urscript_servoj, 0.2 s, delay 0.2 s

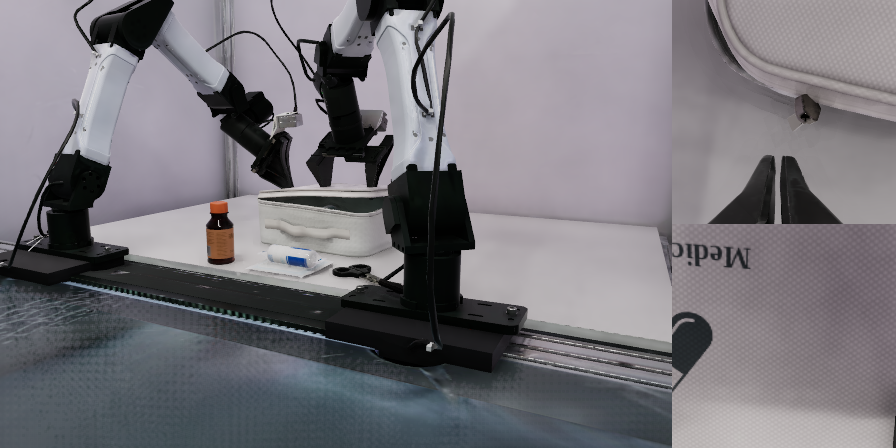R joints 43 112 90 -48 18 40, 338 -36 108, 46 1 -89, 0 -100 -1, 85. L joints -6 113 78 -28 49 65, 429 155 91, 22 -78 -59, -98 -18 -13, 0. Camera -570 -490 237, 87 46 -19, 47 -88 0
servoj([0.7436, 1.9519, 1.5685, -0.8296, 0.3138, 0.6917]) # right
rq_move(4) # right
servoj([-0.1095, 1.9777, 1.3531, -0.4809, 0.8466, 1.1358]) # left
rq_move(255) # left

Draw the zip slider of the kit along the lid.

servoj([0.7411, 1.9724, 1.5492, -0.8315, 0.2990, 0.6945]) # right
rq_move(1) # right
servoj([-0.0815, 2.0626, 1.4578, -0.7008, 1.0025, 1.4555]) # left
